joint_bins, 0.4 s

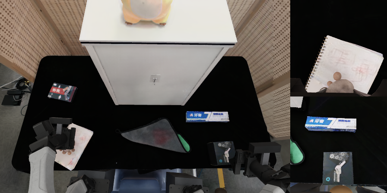R joints -59 73 76 -77 -30 -61, 163 -417 191, 55 7 -83, 11 -99 -1, 74. L joints 33 75 46 -44 6 31, 190 381 51, 30 7 -95, 3 -100 -7, 47. Camera 149 -8 901, 37 1 -93, 7 -100 1

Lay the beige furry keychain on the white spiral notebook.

128 128 128 128 128 128 254 128 130 120 138 128 128 11
